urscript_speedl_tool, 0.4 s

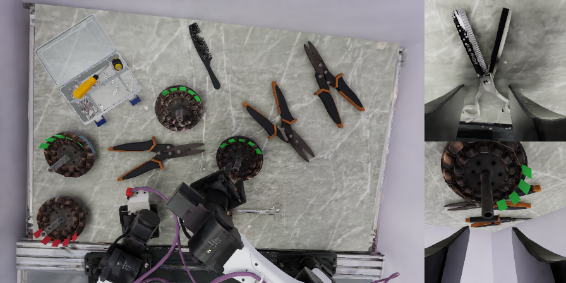R 105 650 -159, 23 94 23, -55 -7 83, 50. L -149 789 -330, -2 99 17, 100 1 3, 51. Camera 804, 8 99 -11, 100 -8 0

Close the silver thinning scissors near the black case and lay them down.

speedl(in_tool([0.000, 0.000, 0.000, 0.00, 0.00, 0.00]), a=5) # right
rq_move(107) # right
speedl(in_tool([0.001, 0.000, -0.003, 0.00, -0.01, -0.01]), a=5) # left
rq_move(140) # left
